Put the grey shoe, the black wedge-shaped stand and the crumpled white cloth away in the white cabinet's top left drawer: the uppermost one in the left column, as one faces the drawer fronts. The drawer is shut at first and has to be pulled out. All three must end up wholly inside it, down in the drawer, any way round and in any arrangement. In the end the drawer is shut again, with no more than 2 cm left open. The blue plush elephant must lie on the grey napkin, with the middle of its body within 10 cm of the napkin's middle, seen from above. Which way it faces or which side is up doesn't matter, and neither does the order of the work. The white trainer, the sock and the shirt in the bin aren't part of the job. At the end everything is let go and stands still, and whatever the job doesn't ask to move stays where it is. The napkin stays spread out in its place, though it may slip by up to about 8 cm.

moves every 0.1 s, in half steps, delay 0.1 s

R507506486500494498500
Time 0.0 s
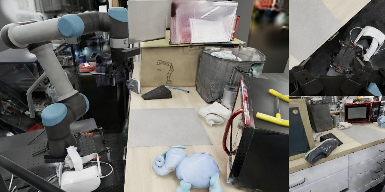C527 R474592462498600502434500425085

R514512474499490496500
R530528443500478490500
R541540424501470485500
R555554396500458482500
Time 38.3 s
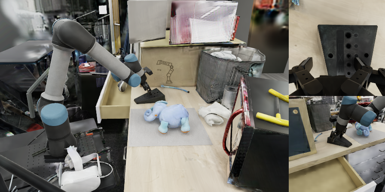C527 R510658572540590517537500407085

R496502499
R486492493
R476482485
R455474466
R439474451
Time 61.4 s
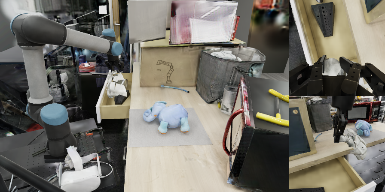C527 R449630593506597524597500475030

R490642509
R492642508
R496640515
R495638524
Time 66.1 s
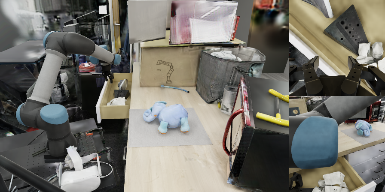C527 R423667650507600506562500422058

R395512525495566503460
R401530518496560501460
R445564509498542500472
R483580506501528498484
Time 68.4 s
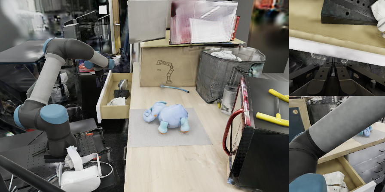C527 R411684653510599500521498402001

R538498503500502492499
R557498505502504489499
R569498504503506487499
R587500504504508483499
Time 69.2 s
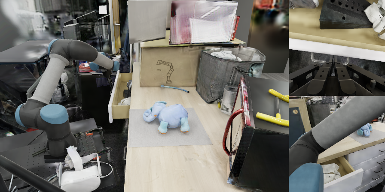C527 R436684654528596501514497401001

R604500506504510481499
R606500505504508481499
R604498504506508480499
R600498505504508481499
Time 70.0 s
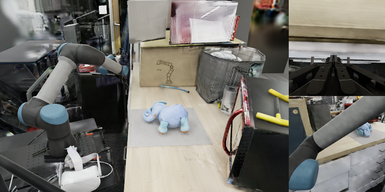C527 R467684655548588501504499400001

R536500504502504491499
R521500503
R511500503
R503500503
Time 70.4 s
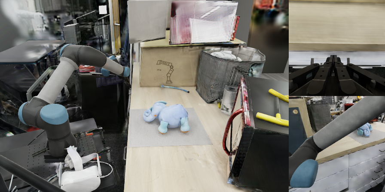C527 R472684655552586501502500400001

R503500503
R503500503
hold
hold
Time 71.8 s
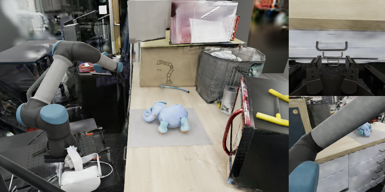C527 R456675655552586501502500400062

R485484499500500500523
R495492497500500500512
R496490499
R496490501
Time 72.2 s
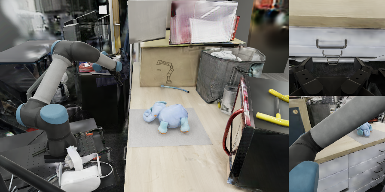C527 R455675655552586501502499400085

R496490501
R496492501
R498494500
hold
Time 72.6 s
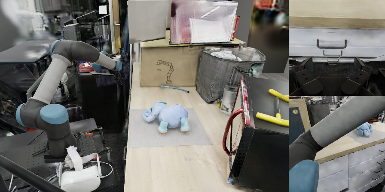C527 R454674655552586501502500400085

hold
hold
hold
hold
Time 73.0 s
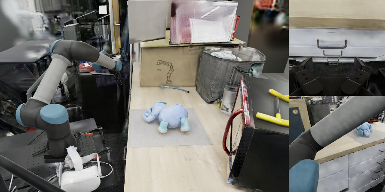C527 R454673655552586501502500400085

hold
hold
hold
hold
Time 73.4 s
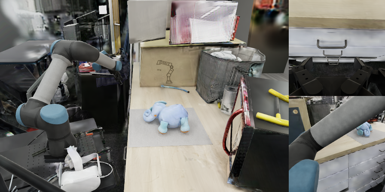C527 R454673655552586501502500400085

hold
hold
hold
hold
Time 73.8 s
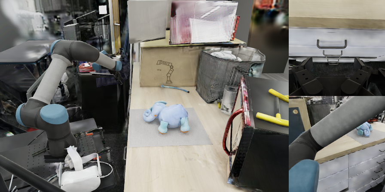C527 R454673655552586501502500400085

done
